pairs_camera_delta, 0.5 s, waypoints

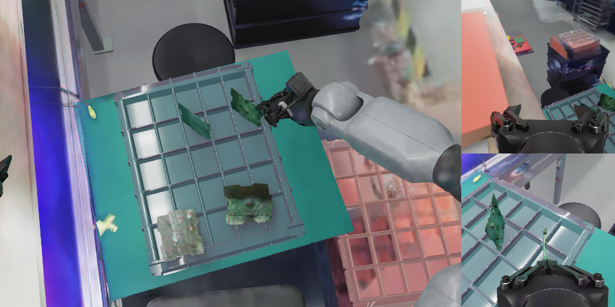R 64 -111 1217, -47 -7 88, 62 -74 27, 4. L -366 0 730, 14 -54 83, 98 17 -6, 89. Camera 1216, 0 -35 -94

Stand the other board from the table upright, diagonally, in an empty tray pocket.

R: position x=+1 y=+2 z=+10 rotation rx=+0.1 ry=+0.3 rz=+0.0 grip=-3
